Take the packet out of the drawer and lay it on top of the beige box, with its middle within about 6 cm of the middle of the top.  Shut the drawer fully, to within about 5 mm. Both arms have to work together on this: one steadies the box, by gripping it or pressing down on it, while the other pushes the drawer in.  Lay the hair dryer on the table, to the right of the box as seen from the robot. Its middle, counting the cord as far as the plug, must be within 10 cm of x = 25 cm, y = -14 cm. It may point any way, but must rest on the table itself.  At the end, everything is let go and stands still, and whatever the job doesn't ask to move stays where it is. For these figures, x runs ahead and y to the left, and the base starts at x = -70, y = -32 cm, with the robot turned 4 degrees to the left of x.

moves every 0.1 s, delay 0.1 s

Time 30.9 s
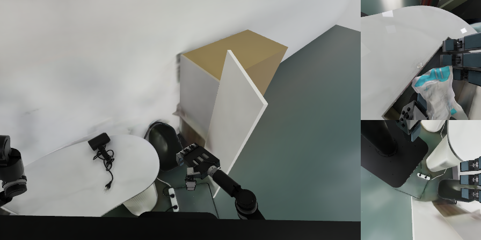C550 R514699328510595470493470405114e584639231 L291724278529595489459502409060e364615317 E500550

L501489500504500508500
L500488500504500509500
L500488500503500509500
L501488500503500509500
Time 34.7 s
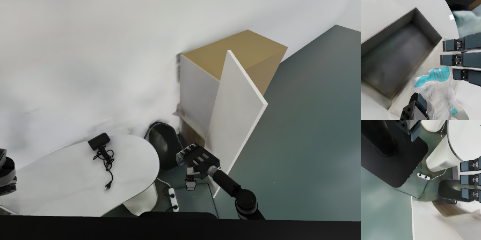C550 R514699328510595470493470405114e584639231 L265713287500600502453502412060e360621309 E500550

L494503501500501500500
L495503501
L497504501
L498504500
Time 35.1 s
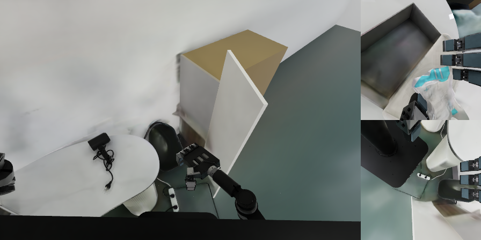C550 R514699328510595470493470405114e584639231 L262714288501600502452502412060e359622307 E500550

L499504500
L499504500
L499504500
L499504500
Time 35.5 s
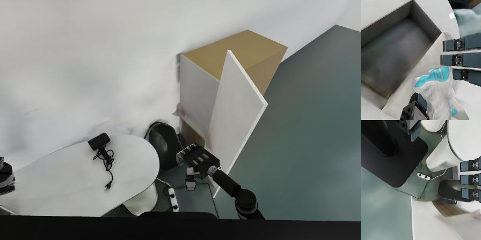C550 R514699328510595470493470405114e584639231 L261716288501600503452503412060e359624304 E500550

L500503500
L500502499
L500502500
L500503500
